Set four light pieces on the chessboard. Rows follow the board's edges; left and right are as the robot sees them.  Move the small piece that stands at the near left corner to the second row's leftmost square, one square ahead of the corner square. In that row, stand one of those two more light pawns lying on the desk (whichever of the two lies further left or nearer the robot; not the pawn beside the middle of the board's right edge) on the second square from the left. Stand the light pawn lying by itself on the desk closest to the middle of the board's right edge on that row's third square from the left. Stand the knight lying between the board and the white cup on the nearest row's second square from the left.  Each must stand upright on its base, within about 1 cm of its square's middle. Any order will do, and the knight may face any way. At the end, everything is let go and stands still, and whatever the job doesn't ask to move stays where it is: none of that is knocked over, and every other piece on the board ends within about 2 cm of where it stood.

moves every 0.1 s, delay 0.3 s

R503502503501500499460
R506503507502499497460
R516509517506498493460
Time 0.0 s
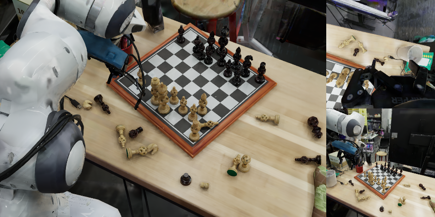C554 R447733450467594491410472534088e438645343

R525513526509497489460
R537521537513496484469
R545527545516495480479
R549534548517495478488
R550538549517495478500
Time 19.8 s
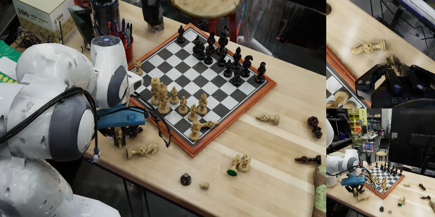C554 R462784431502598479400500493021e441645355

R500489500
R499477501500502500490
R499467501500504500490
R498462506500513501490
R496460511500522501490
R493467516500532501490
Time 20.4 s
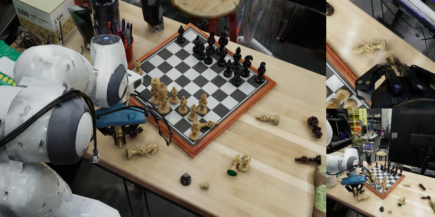C554 R462782431502598479400501492021e440645353

R492474519499539502490
R490483521499543502490
R490488522499545502490
R490494523498546502490
R490497524498546502490
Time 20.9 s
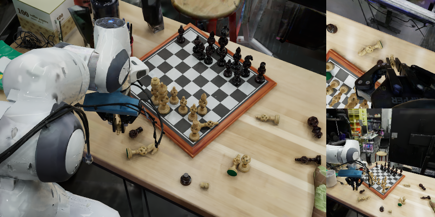C554 R462769434496598482404501527021e438645346

R490503525497546503490
R490507526498546503490
R491515526498542503490
R493521526499538502490
R494528522499529502490
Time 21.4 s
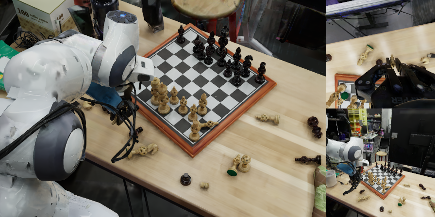C554 R460767440486598487432500573021e438645349

R494534518499521502490
R494532513499514502490
R494528509499509502490
R495519508499506501490
R495512507499505501490
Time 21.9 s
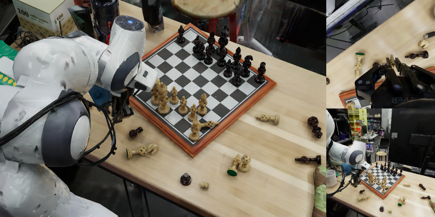C554 R459774445482598492458500591021e440645354

R495508507500505501490
R496506507500505501490
R496506507500504501490
R495506506500504501490
R496506506500504501490
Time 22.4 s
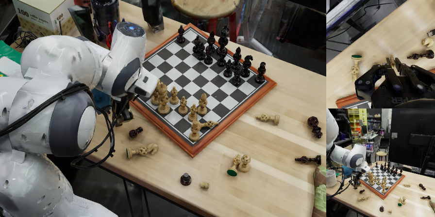C554 R459778445482598492460500592021e441645358

R497504504
R499502503
R500500502
R500499502
R500498502
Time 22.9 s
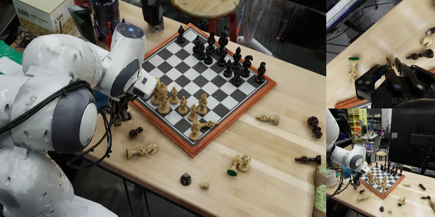C554 R458779446481598492463500593021e442645359

R500498502
hold
hold
hold
hold
hold
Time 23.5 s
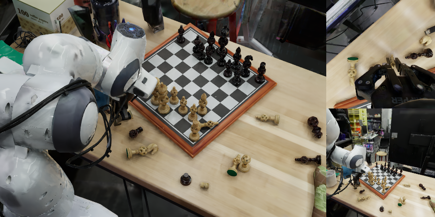C554 R458779447481598493464500593021e442646360

R500505499
R500509499
R500513499
R500515500
R500513501
R500510500
R500506500
R501503500
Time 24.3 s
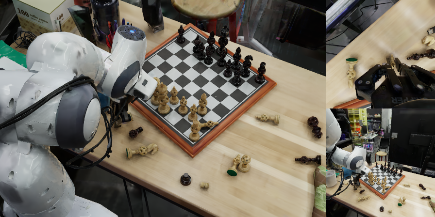C554 R458782447481598492464501593021e443646362

hold
hold
hold
R500502499
R500502498
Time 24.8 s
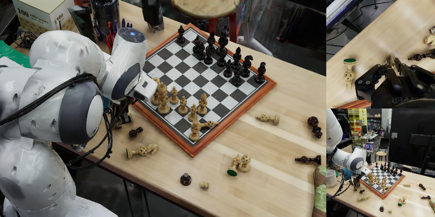C554 R458784447481598492464501593021e444646364

R499502498
R499501498
hold
hold
R499500499500499500517
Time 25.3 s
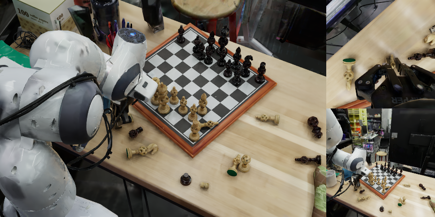C554 R458784447481598492464500593021e444646364

R500500499500499500517
R500500499500499500517
R500499499500500500508
hold
hold
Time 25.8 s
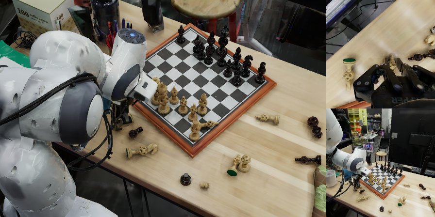C554 R458785447481598492463500593037e444646363

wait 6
R500492501
R501487501
R501472500500500499500
R500459499500500497500
R497454497503500489500
R496453496505501481500
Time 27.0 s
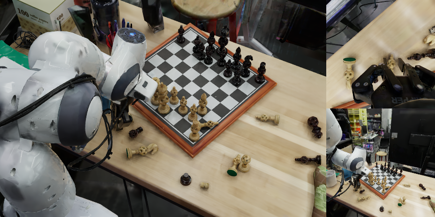C554 R458782447481598494463499593037e442646360

R491464492508501470500
R488475487511502463500
R489487486514502459500
R494495485515502458500
R503504487515502461500
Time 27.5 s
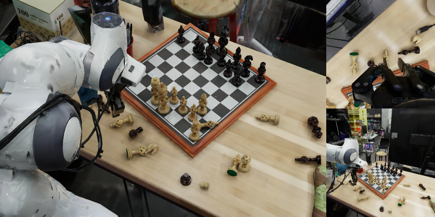C554 R456769449499600500462499593037e434645349

R511510491515502465500
R518518496512501474500
R521524501509500482500
R519521505506499490500
R514517507503499495500
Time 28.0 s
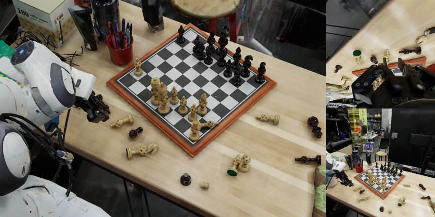C554 R452770445548586517464501593037e416650337

R507510508
R500506508
R496504508
R495503508
R495502508
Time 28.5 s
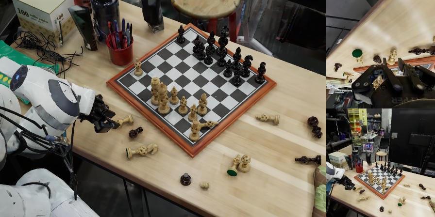C554 R459776444555581520464501593037e408652341

R495502508
R496502507
R497501506
R498500505
R498499504
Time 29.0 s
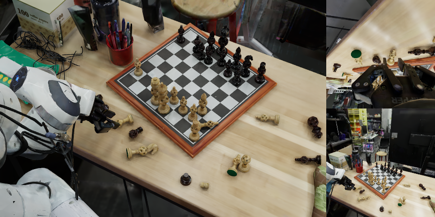C554 R458776445555581521463501593037e408652342

R499499502
hold
hold
hold
hold
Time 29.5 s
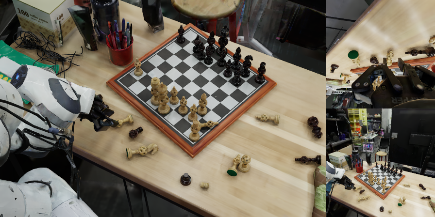C554 R457777447554581522463500593037e409651344

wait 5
R503504500
R505508501
R507512503
R507515505
R505516507
R503516508501500503500
R500513508501500503500
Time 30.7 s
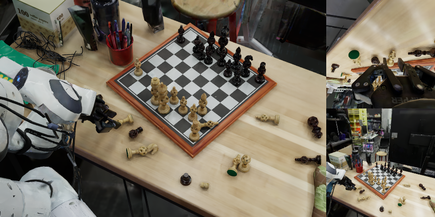C554 R459778446557580521463502593037e408652347

R499510508501499503500
R497506507501499503500
R496503506502499503500e508497507
R495502506502499503500
R495501505502499503500
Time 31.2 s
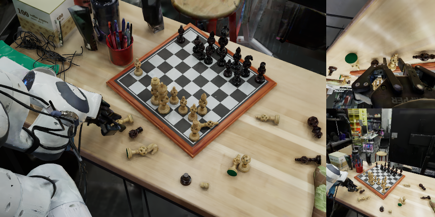C554 R462783447557580520464502593037e407652353

R495501505501500503500
R496500505501500503500
R497500504501500503500
R498501503
hold
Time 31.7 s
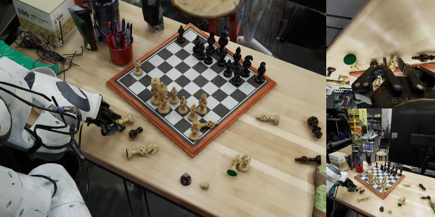C554 R462783447557580521463502593037e408652354

hold
hold
hold
hold
R501499500500500499463
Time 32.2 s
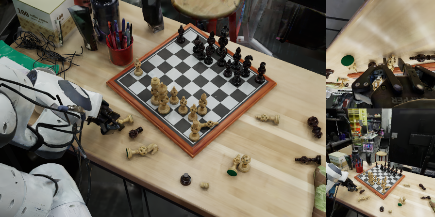C554 R461784448554581521463500593037e410651355

R501499500500500499463
R501499500500500499467
R501499499500500499476
R501499499500500499480
R501499499500500499480
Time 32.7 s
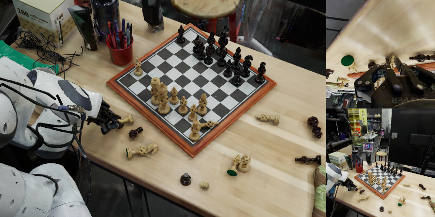C554 R461784448554581521463500593022e410651355

R501499499500500499480
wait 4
R501493499
R500488499
R500476500499500502490
R499466501497500504490
R499462506494501511490
R497463511491501517490
